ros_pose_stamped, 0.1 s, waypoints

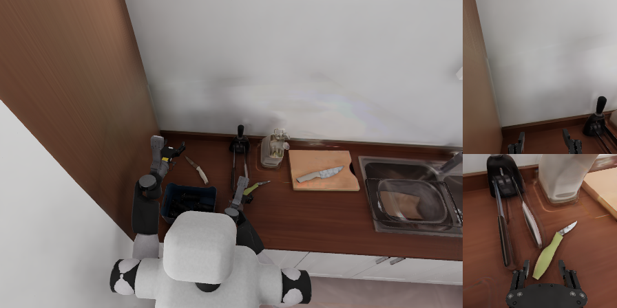R 468 -111 44, 75 -25 -61, -31 -95 0, 53. L 574 218 280, 96 -14 -24, -15 -99 1, 70. Camera -134 -42 1257, 56 0 -83, 5 -100 3
right_pose: {position: {x: 0.4684, y: -0.1107, z: 0.0438}, orientation: {x: 0.886, y: -0.142, z: 0.435, w: 0.069}}
right_gripper: {position: 0.0534}
left_pose: {position: {x: 0.5738, y: 0.2179, z: 0.2805}, orientation: {x: 0.786, y: -0.056, z: 0.614, w: 0.047}}
left_gripper: {position: 0.0704}

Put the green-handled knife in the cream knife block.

right_pose: {position: {x: 0.4677, y: -0.1107, z: 0.0183}, orientation: {x: 0.887, y: -0.138, z: 0.435, w: 0.073}}
right_gripper: {position: 0.0543}
